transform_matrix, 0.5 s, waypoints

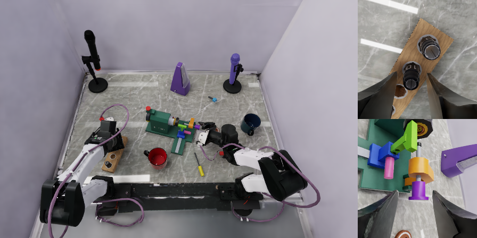R 290 -118 110, 54 79 -29, 66 -18 73, 54. L 218 299 59, 48 13 -87, 27 -96 0, 47. Camera -165 17 978, 51 -4 -86, -2 -100 3
right matrix: -0.522 0.659 0.542 0.290 0.588 -0.183 0.788 -0.118 0.618 0.730 -0.292 0.110; gripper: 0.054
left matrix: 0.837 0.271 0.475 0.218 0.238 -0.963 0.129 0.299 0.492 0.005 -0.870 0.059; gripper: 0.047

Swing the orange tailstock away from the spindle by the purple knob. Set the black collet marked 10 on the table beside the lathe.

right matrix: -0.518 0.663 0.540 0.289 0.587 -0.183 0.789 -0.118 0.622 0.725 -0.294 0.110; gripper: 0.053
left matrix: 0.844 0.260 0.468 0.220 0.226 -0.966 0.128 0.299 0.486 -0.002 -0.874 0.058; gripper: 0.046
